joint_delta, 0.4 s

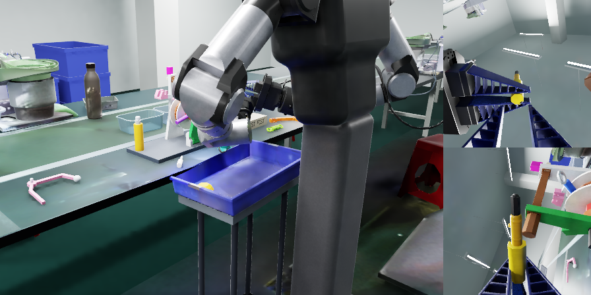R joints 15 -24 34 -108 13 -34 8, 302 4 220, 73 62 29, 32 5 -95, 16. L joints -4 53 -58 -110 33 -41 -63, 276 23 213, 59 -79 16, 74 61 29, 31. Camera -569 1004 473, 64 -69 -33, -73 -68 1

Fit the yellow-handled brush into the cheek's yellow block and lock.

R500500500500500500500484 L487481506502506523505501
